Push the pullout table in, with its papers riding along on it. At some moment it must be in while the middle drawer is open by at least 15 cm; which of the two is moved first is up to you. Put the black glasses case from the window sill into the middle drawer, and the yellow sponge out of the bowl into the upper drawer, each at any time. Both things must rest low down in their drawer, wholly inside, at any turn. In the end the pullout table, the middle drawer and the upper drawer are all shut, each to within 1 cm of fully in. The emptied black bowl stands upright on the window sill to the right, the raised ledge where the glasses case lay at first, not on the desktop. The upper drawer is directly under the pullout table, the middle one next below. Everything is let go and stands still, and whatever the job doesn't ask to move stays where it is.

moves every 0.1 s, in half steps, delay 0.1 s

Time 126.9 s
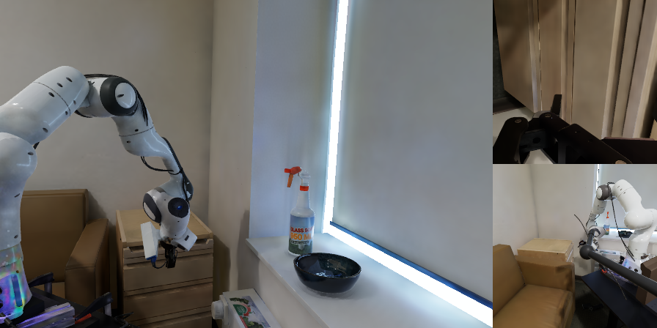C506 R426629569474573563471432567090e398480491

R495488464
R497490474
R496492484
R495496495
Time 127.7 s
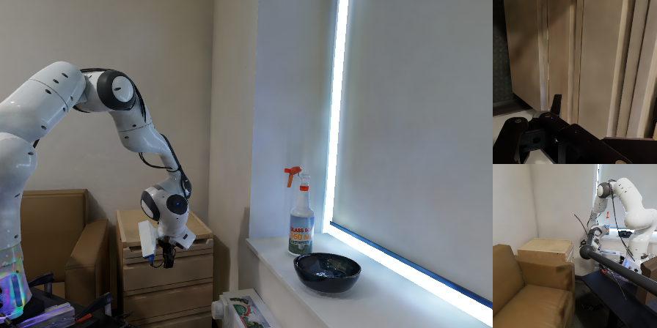C506 R425627564473575561470433568090e398477489

R503504504
R503504504
R503504504
R503504504
R503506504
R503506504
R503506504
R503506504
R504504503
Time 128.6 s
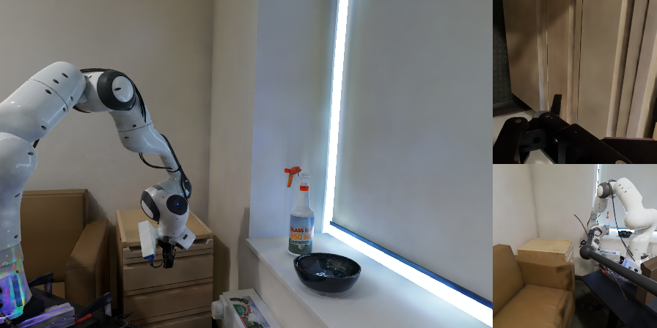C506 R425627564473574561470433568090e398477490

R504504503
R503502504
hold
hold
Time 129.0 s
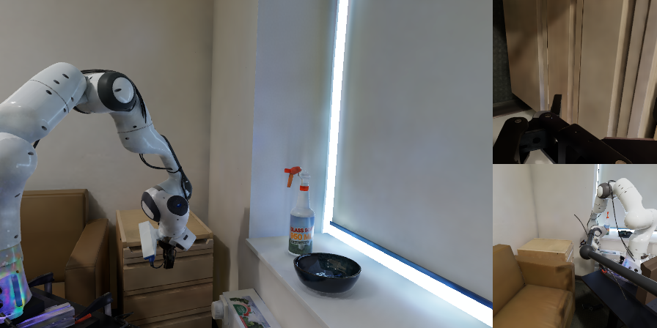C506 R425627564473574561470433568090e398478490

hold
hold
hold
hold
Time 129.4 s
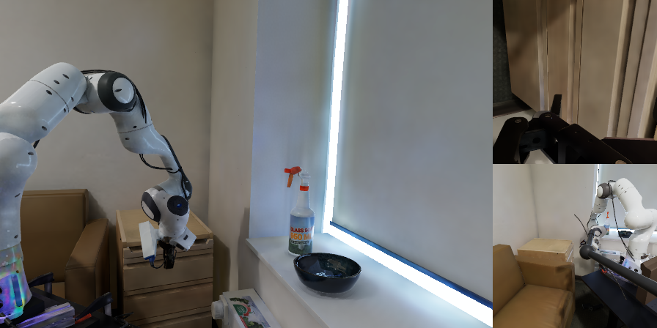C506 R425628564473574561470433568090e398478490

done
